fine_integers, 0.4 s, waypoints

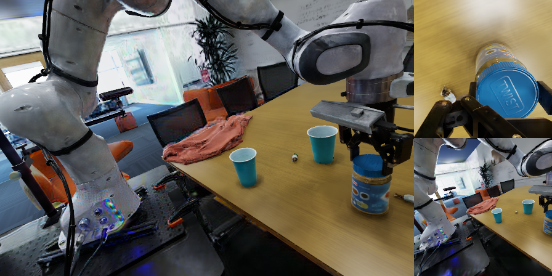R 584 -341 128, 2 0 -100, 18 98 0, 71. Camera 130 -580 459, 31 88 -37, 87 -41 -26
58428,-34125,12841,2810,31112,-6,7138

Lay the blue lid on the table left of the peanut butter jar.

57973,-27811,17482,2827,31235,0,3178
